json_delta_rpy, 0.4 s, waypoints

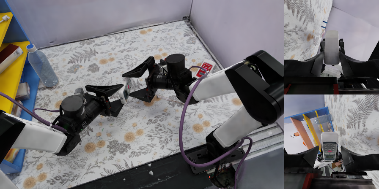R 306 -90 125, 62 72 -32, -33 -13 -93, 83. L 273 -48 133, 62 -77 -17, 35 8 93, 54. Camera -137 3 702, 55 -17 -82, -31 -95 0

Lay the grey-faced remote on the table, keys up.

{"right": {"position": {"x": 1.5, "y": 5.8, "z": 5.6}, "rotation": {"roll": 0.9, "pitch": -0.8, "yaw": -0.3}}, "left": {"position": {"x": 0.0, "y": 0.0, "z": -0.2}, "grip": 0.47}}
